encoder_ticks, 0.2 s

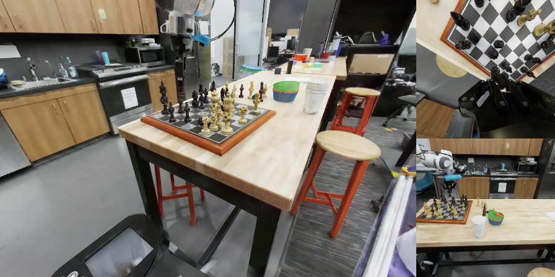R joints 9 42 -15 -64 17 108 -56, 764 15 122, 4 10 -99, -75 66 4, 26. Camera 156 423 273, 65 -58 -49, -68 -74 -2
2151,2522,1873,1319,2240,3274,1411,26

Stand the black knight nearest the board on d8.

2165,2535,1867,1291,2229,3328,1419,0
